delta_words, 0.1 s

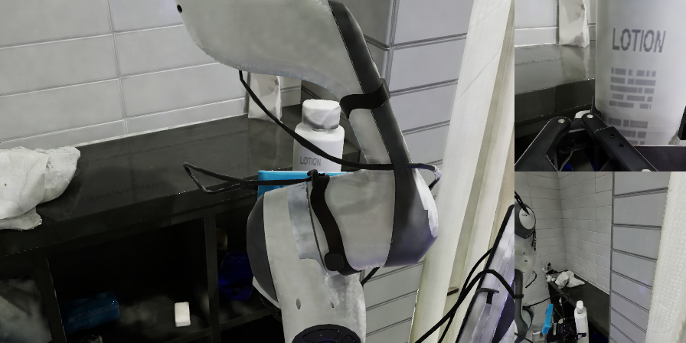R 86 452 712, 6 10 99, 100 0 -6, 64. Camera 738, 0 51 86, 100 0 0

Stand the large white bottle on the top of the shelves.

R left 7 up 90 away 3 tipnear 1 close 41
